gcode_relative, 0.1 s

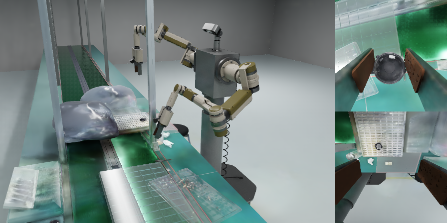R 423 -376 461, -1 0 -100, -1 -100 0, 84. L 468 181 205, 45 5 -89, -15 -98 -14, 44. Camera 944 1678 924, -32 -88 -34, -94 34 0

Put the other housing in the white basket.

T2 G91 G1 X-27.3 Y-46.9 Z-11.8 A-3.5 B1.9 C-4.4 S30.4
